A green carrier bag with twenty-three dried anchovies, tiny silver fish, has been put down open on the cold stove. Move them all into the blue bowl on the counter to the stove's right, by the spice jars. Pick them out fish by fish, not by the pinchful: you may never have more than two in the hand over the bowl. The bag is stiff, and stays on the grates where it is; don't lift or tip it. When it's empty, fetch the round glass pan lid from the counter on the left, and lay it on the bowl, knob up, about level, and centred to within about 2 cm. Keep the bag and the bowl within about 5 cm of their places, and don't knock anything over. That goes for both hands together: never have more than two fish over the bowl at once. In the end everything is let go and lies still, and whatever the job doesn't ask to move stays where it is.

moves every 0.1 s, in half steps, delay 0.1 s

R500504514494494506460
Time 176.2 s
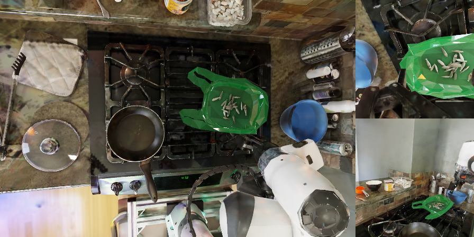C578 R594637231532593519409526531088e542547107

R499510527491488511460
R499518556487482516460
R498522580483480521460
R499526599481478522460
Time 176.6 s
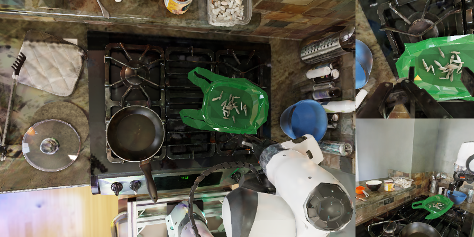C578 R593639233528594518406523526062e545545111

R501530610480478523464
R502532611478478522473
R503530609478480522482
R503522584482484517491
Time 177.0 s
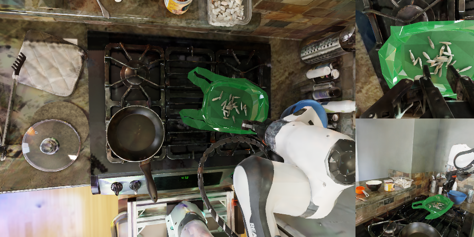C578 R593643246517598513402515515025e552541128

R502516575484486516500
R502512564487486513500
R501508559489486512500
R500506553489488512500
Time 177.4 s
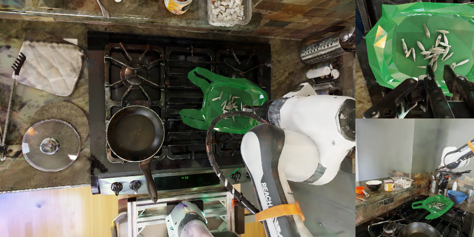C578 R593647256509599508401509508021e556541143

R500502539491490508500
R499500534491492508500
R498498530493492507500
R497498528492492510500
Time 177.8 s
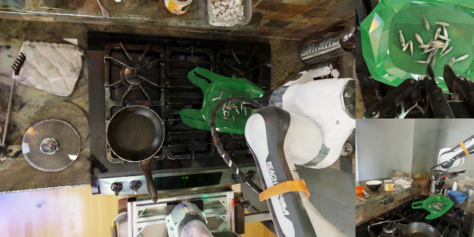C578 R593649261506600504400506504021e557542150

R499498527492492510500
R499500527492490510500
R499500527494490509500
R499498524494492506500
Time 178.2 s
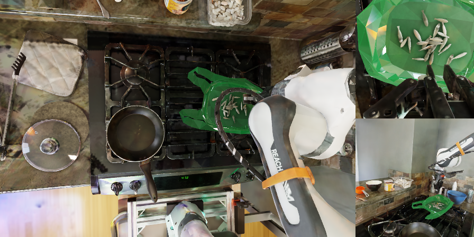C578 R593649264503600502400503501021e558542155

R498496518494494506500
R499494513496496505500
R497492509498496504500
R497492507
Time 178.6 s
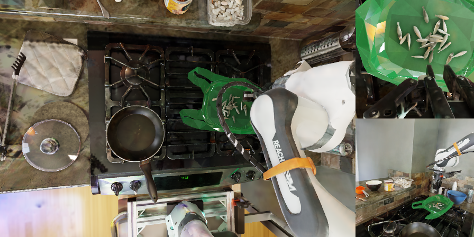C578 R593650266502600500400502499021e559543158

R497492507
R499492506
R501496504
hold
